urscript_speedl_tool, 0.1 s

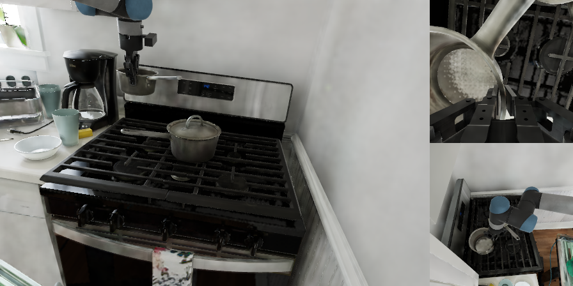R -271 206 918, -1 99 13, 5 13 -99, 8. Camera 506, 4 42 91, 99 -10 0

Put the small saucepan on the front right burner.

speedl(in_tool([0.238, 0.171, -0.027, 0.00, 0.04, 0.31]), a=5)
rq_move(254)
